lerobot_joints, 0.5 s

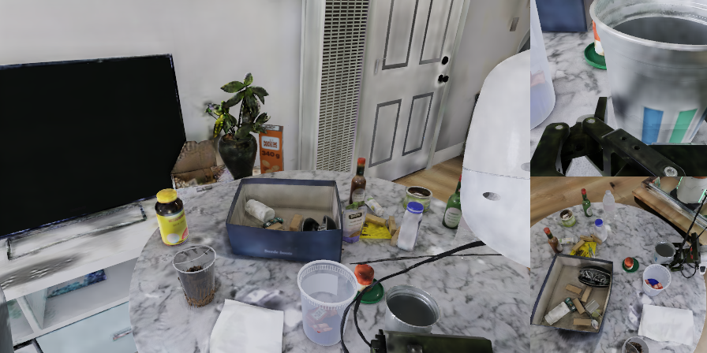R joints 30 50 21 -130 -87 94 0, 373 144 37, 61 -72 -35, -76 -64 -1, 88. Camera 262 617 595, 64 -62 -45, -70 -71 -2
{"j1.pos": 30.1, "j2.pos": 49.8, "j3.pos": 20.7, "j4.pos": -129.6, "j5.pos": -86.8, "j6.pos": 93.7, "j7.pos": -0.3, "grip.pos": 100}

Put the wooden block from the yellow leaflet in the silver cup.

{"j1.pos": 32.8, "j2.pos": 41.4, "j3.pos": 30.6, "j4.pos": -131.6, "j5.pos": -74.1, "j6.pos": 88.6, "j7.pos": -1.7, "grip.pos": 100}
